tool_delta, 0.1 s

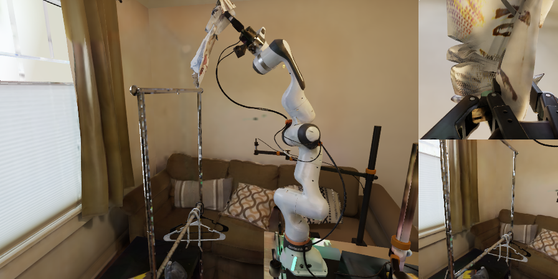R 83 -335 1176, -75 -61 -23, 3 33 -94, 35. Camera 1189, 0 22 98, 100 0 0

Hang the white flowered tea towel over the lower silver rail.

R473514495501502500465
